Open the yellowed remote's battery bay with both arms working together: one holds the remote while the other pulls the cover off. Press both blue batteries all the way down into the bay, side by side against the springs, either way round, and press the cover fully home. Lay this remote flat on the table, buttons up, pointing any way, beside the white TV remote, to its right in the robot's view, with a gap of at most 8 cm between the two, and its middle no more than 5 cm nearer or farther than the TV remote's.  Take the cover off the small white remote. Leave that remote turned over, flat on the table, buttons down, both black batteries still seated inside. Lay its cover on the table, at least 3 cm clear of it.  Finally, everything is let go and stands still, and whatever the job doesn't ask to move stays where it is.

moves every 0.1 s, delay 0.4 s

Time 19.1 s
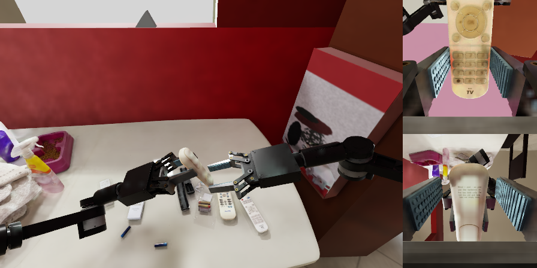C539 R504603329405532500500501400059 L497587329588453499501500600043 E500539

R500500500501500500460
R500500500500500500460
R500500500500500500460
R500500500500500500460
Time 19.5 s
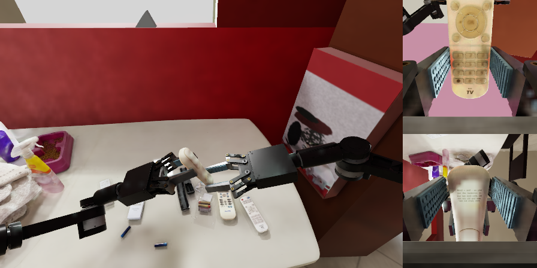C539 R503603329405532500500500400043 L496587329588453499501500600043 E500539

hold
hold
hold
hold
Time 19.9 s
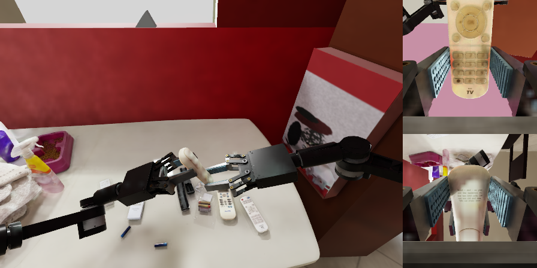C539 R503603329405532500500501400043 L496587329588453499501500600043 E500539

L500500500500500500514
L500500499500500500514
L500500500500500500513
L500500500500500500508
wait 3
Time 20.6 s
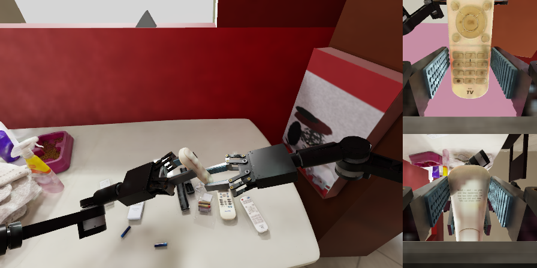C539 R503603329405533500500500400043 L496587329588453499501500600053 E500539

R516496499 L484508500
R532493499501500499490 L469517500
R525521495502499487490 L468523497499500513500
R510549488502498476490 L474524492498500524500
R501562484504496472490 L476523491499499529500
R498566484504496471490 L479523491499500532500
